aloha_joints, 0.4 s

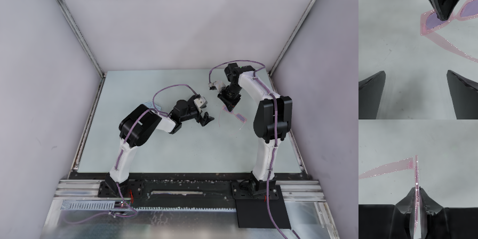R joints 11 121 105 -69 -7 -40, 395 -230 94, 7 13 -99, 79 -62 -3, 4. L joints -40 130 67 54 26 2, 390 -122 69, 39 -91 -14, -92 -40 3, 84. Camera -122 12 854, 51 3 -86, 1 -100 -3
[-0.703, 2.273, 1.172, 0.935, 0.459, 0.034, 1.00, 0.199, 2.107, 1.830, -1.213, -0.114, -0.701, 0.05]

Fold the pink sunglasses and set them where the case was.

[-0.698, 2.250, 1.155, 0.937, 0.447, 0.041, 1.00, 0.201, 2.115, 1.842, -1.226, -0.125, -0.694, 0.00]
